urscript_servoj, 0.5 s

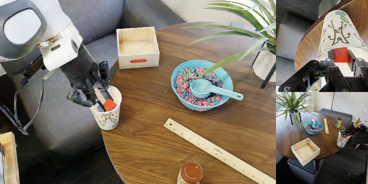R joints 11 -22 13 -146 -32 129 91, 445 95 98, 31 -37 -88, 77 64 0, 30. Camera 394 -283 639, 21 56 -80, 94 -35 0
servoj([0.1883, -0.3828, 0.2213, -2.5441, -0.5507, 2.2538, 1.5969])
rq_move(168)

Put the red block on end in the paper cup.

servoj([0.1859, -0.3639, 0.2234, -2.5332, -0.5538, 2.2588, 1.6017])
rq_move(255)
